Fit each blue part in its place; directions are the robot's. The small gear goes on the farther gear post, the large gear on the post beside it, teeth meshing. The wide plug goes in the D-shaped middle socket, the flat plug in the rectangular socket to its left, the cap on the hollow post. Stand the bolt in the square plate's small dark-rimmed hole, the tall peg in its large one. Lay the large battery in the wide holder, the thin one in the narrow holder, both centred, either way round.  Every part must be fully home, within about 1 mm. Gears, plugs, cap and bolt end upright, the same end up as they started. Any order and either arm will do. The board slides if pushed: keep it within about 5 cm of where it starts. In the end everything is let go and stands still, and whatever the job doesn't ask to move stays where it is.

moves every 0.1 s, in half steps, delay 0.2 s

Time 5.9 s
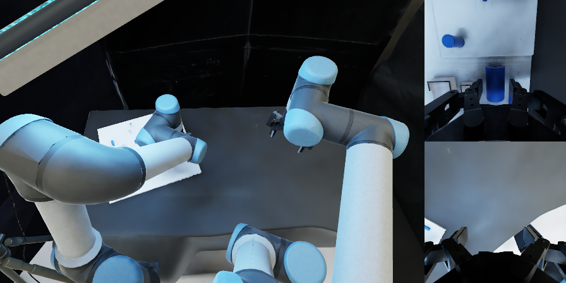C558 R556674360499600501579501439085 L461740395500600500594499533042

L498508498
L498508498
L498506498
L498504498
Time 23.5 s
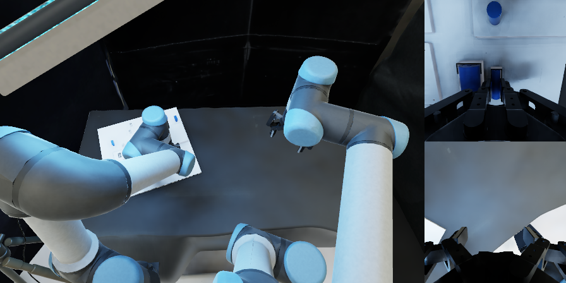C558 R556674360499600501579501439085 L451742383500600499594500535013

L500486500
L500470500
L500440502
L500412504
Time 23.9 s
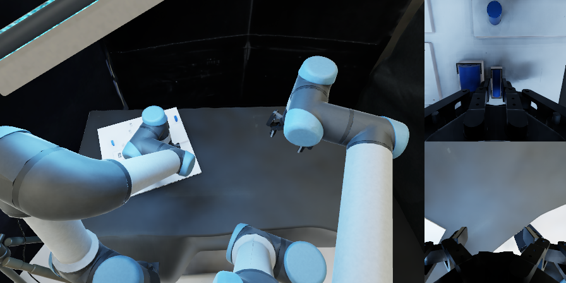C558 R556674360499600501579501439085 L451742383500600499594500535018

L491412529
L480422552
L466444591504500500514
L452464622504500500514
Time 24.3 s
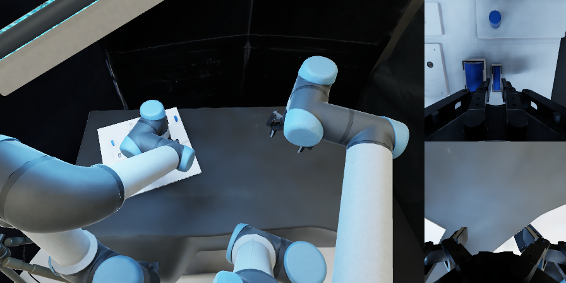C558 R556674360499600501579501439085 L450734384500600499594501535018

L450480627504500500516
L450492623502500500516
L462506592502500500507
L473516565
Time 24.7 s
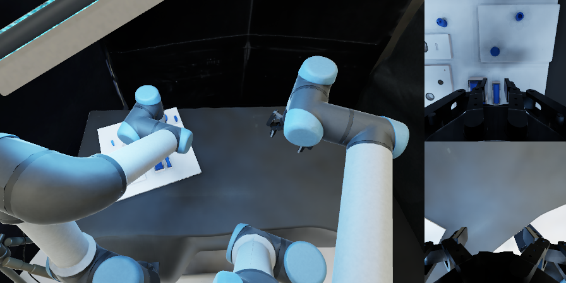C558 R556674360499600501579501439085 L446729396500600500594500535029

L484516538
L490512521
L495506511
L497502508
